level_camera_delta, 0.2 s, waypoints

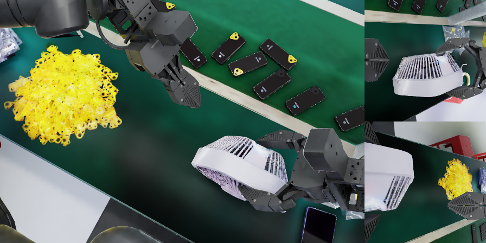R 132 585 71, -66 73 20, 45 17 87, 106. L 22 548 198, 51 77 -39, -61 0 -79, 0. Camera 751, 0 96 27, 100 0 0

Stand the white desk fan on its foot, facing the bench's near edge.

R500500500499500500502 L500500499500500500500
